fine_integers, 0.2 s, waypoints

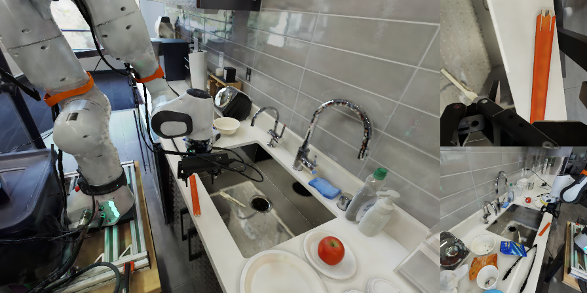R 294 -70 255, 1 0 -100, -98 20 -1, 88. Camera 120 -614 810, 34 75 -56, 92 -38 5
29438,-6961,25472,-19914,24268,-88,8776

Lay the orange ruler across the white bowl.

29086,-5456,23646,-19959,24328,-52,4841
